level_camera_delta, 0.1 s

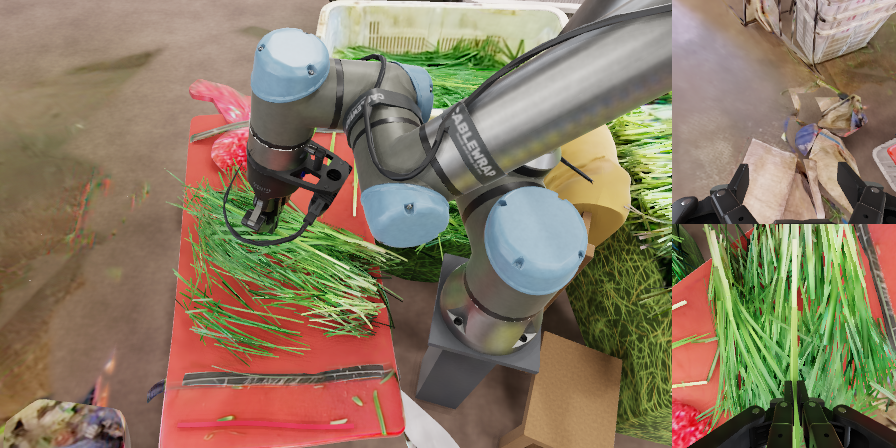R -99 607 409, -17 99 0, -41 -7 -91, 7. L -322 266 -338, -47 87 14, 29 1 96, 87. Camera 1120, 0 83 56, 100 -1 0

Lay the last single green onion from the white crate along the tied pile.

R488527474500502500499 L500500500500500500501
